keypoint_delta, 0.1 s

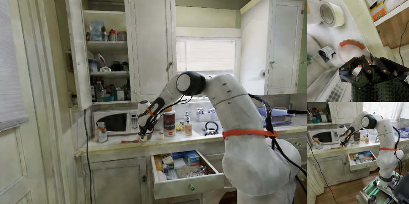R -107 392 900, -10 93 35, -43 28 -86, 21. Camera 440, 0 10 100, 100 4 0

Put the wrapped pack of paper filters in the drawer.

R499501501491506483509494520
